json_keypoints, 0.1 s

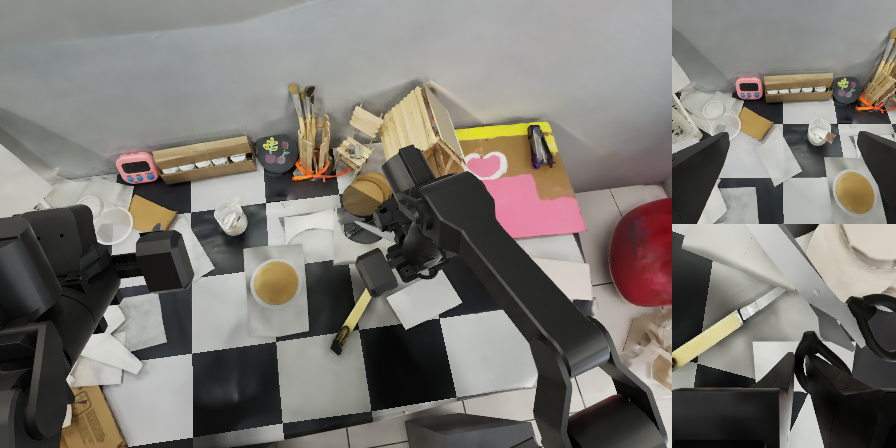R 326 -144 81, 0 1 -100, 31 -95 -1, 6. L 351 230 281, 77 -1 -63, 0 -100 2, 86. Camera 149 4 750, 37 -5 -93, -13 -99 0
{"right": {"points": [325.2, -144.8, 201.3, 321.6, -131.2, 81.5, 329.6, -156.0, 81.2]}, "left": {"points": [258.5, 231.4, 357.5, 351.2, 177.0, 282.4, 351.3, 282.9, 280.4]}}

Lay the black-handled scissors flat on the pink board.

{"right": {"points": [326.8, -147.1, 201.3, 324.0, -136.8, 81.3, 330.2, -155.9, 81.2]}, "left": {"points": [258.5, 231.4, 357.6, 351.3, 177.0, 282.5, 351.2, 283.0, 280.5]}}
